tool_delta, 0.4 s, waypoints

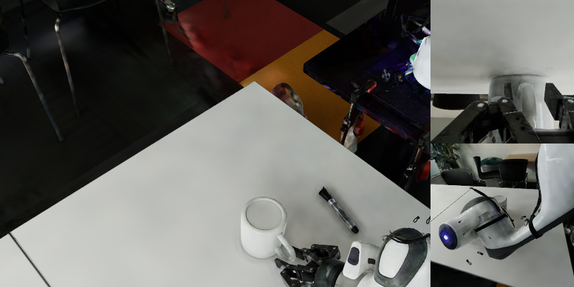R 155 1048 609, -57 51 64, -75 0 -66, 40. Camera 1078, 0 75 66, 100 0 0

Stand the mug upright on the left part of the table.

R502500499500500500501
